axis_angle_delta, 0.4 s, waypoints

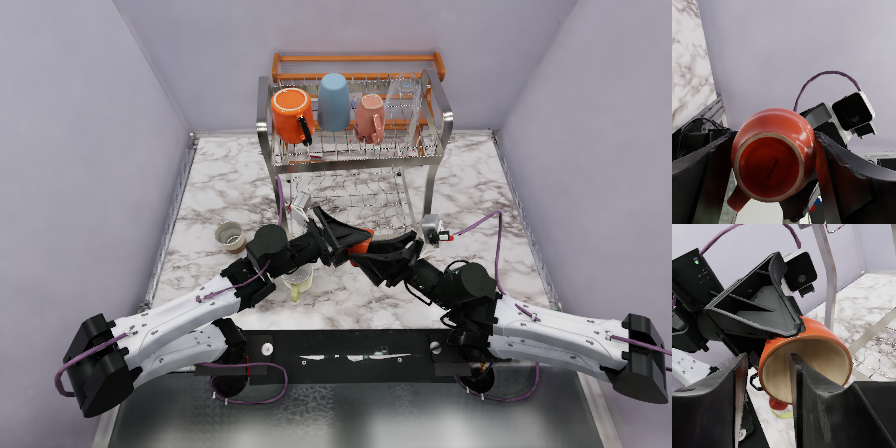R 144 -14 293, 53 81 26, 82 -41 -41, 32. L 175 -14 280, 46 -89 -2, -5 -4 100, 65. Camera -113 42 855, 49 -1 -87, -1 -100 0

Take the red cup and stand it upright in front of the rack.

right position: 0.0 0.0 0.0; rotation: -0.07 -0.44 0.90 0.2; gripper: 0.3
left position: 0.0 0.0 0.0; gripper: 3.0
